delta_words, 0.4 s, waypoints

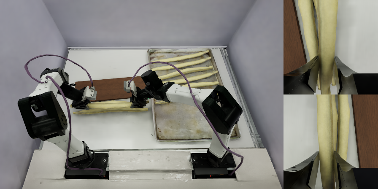R -50 764 381, -83 56 -5, -4 2 100, 27. L -276 767 375, 61 79 -2, 1 -3 -100, 28. Camera 859, 1 87 50, 100 -1 0

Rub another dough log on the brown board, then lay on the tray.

R left 3 down 2 away 79 tipaway 0 close 15 L left 1 down 3 away 76 ccw 1 close 16
